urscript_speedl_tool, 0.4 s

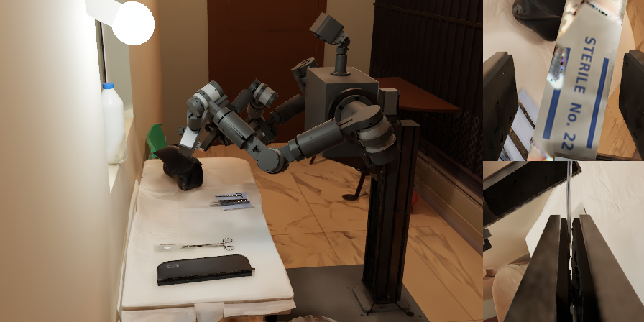R -126 587 1751, -57 57 -60, 28 82 51, 1. L -165 578 1756, -10 63 77, 34 -71 62, 40. Camera 833, 0 34 94, 100 0 0

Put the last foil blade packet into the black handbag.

speedl(in_tool([0.000, 0.000, 0.000, 0.00, 0.00, 0.00]), a=5) # right
rq_move(255) # right
speedl(in_tool([0.026, 0.017, -0.050, 0.00, 0.00, 0.00]), a=5) # left
rq_move(137) # left
